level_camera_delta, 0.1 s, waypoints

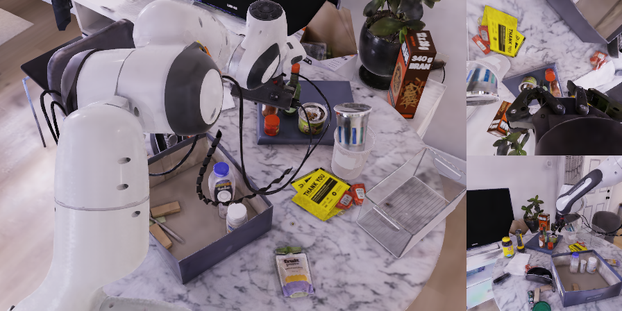R 92 841 891, 8 97 23, -93 -1 37, 65. Camera 1039, 0 76 65, 100 0 0

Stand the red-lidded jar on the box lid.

R501503502499501500499
